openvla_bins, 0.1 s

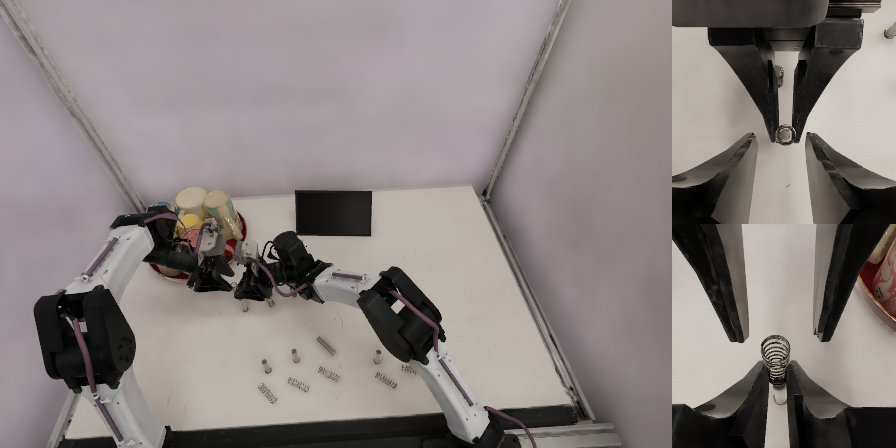R -242 166 878, -96 22 16, -6 -74 67, 14. L -254 131 843, 85 32 43, 6 74 -67, 36. Camera 859, -3 -66 -75

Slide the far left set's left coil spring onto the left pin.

128 128 128 128 128 128 0 128 129 129 128 128 128 108
